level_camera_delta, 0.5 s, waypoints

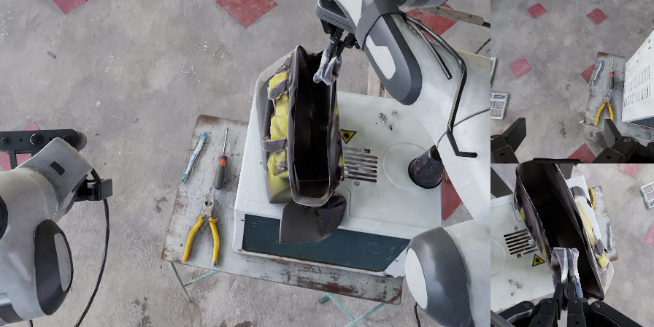R 171 826 603, -19 98 -5, -89 -15 43, 9. L -288 852 339, 0 88 47, 100 -1 2, 88. Camera 1438, 0 91 41, 100 0 0

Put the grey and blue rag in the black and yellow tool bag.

R475583504495521499491
